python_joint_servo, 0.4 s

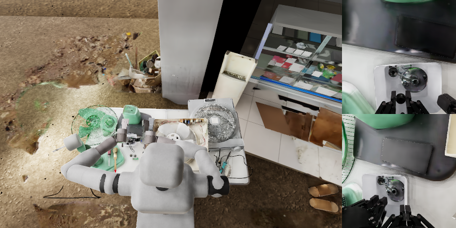R joints 47 -4 -81 -69 118 13 -52, 380 229 41, 24 50 -83, 5 -86 -50, 1. L joints -32 61 58 -108 -119 41 63, 377 298 30, 24 4 -97, 2 -100 -3, 17. Camera -157 -31 1347, 51 0 -86, 2 -100 1
right.servo_j([0.817, -0.068, -1.406, -1.204, 2.060, 0.222, -0.900])
right.gripper.move(0.001)
left.servo_j([-0.553, 1.065, 1.008, -1.882, -2.078, 0.718, 1.097])
left.gripper.move(0.017)

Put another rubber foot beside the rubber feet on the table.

right.gripper.move(0.000)
left.servo_j([-0.450, 1.276, 0.989, -2.138, -1.954, 0.582, 0.960])
left.gripper.move(0.012)
